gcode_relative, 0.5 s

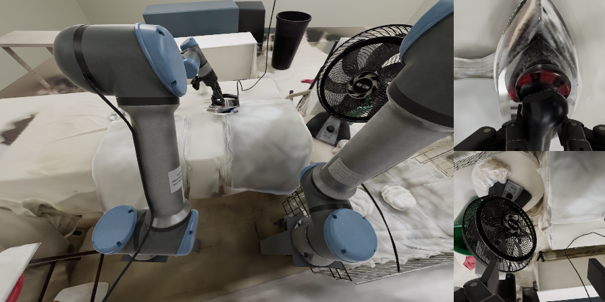R 261 -538 721, 47 3 -88, -3 100 2, 87. L 699 56 115, -1 -45 -89, 99 12 -7, 31. Camera -49 3 660, 57 3 -82, 3 -100 -1

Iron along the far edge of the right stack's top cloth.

T2 G91 G1 X-2.6 Y22.3 Z5.4 A2.3 B0.4 C-0.1 S0.4
